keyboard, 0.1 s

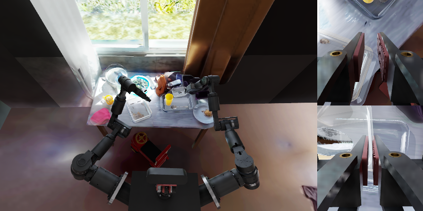R 266 1195 890, -19 90 39, 98 14 15, 4. L -62 1101 742, 39 90 21, 68 -13 -72, 17. Camera 1381, 1 85 53, 100 -2 0

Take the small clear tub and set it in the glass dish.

R> d19 r3 w7 i1 e2 x4 L> z2
